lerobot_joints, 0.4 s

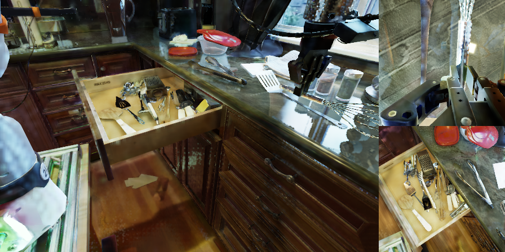R joints -3 26 1 -91 2 120 -99, 686 -25 67, 1 2 -100, -99 -10 -2, 13. Camera 220 -392 293, 31 78 -55, 93 -37 0
{"j1.pos": -3.5, "j2.pos": 25.9, "j3.pos": 1.1, "j4.pos": -91.3, "j5.pos": 1.9, "j6.pos": 119.5, "j7.pos": -99.4, "grip.pos": 16}

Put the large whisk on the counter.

{"j1.pos": -3.3, "j2.pos": 31.8, "j3.pos": 0.9, "j4.pos": -88.0, "j5.pos": 0.8, "j6.pos": 121.2, "j7.pos": -100.0, "grip.pos": 0}
